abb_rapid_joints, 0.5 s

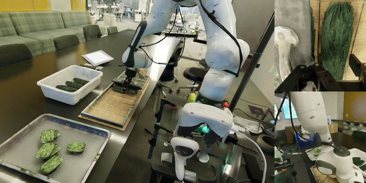R joints -25 37 8 -131 21 178 -49, 513 -171 42, 19 3 -98, -14 99 0, 52. Camera 123 716 586, 28 -82 -50, -92 -38 12
MoveAbsJ [-25.3,37.2,8.0,-131.3,21.0,178.1,-48.5], vmax, fine, tool0;
g_MoveTo 51.9;

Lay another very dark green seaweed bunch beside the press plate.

MoveAbsJ [-23.0,30.0,6.7,-135.0,21.3,175.0,-46.8], vmax, fine, tool0;
g_MoveTo 51.8;
